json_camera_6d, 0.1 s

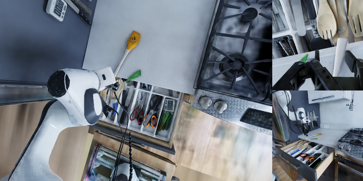R -126 -48 633, 22 -9 97, -88 -46 15, 50. Camera 663, -19 1 -98
{"arm": {"position": [-0.126, -0.048, 0.633], "rotation": [-0.432, 0.885, 0.176, -0.876, -0.458, 0.152], "gripper": 0.050}}

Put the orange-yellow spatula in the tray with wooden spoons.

{"arm": {"position": [-0.112, -0.086, 0.636], "rotation": [-0.434, 0.892, 0.128, -0.878, -0.450, 0.161], "gripper": 0.050}}
